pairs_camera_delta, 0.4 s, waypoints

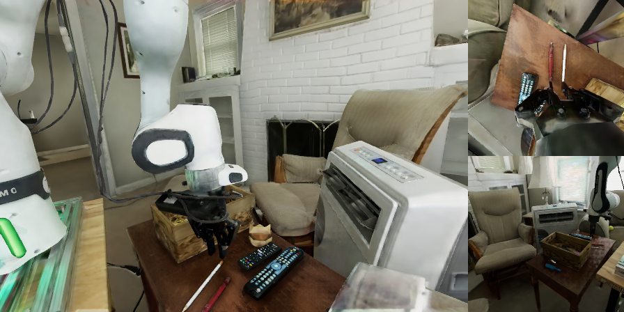R -40 227 546, 11 97 24, -86 -3 51, 25. Camera 452, -7 -97 -25

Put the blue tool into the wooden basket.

position x=-57 y=-101 z=+95 rotation rx=-1.3 ry=+7.7 rz=+0.7 grip=+30
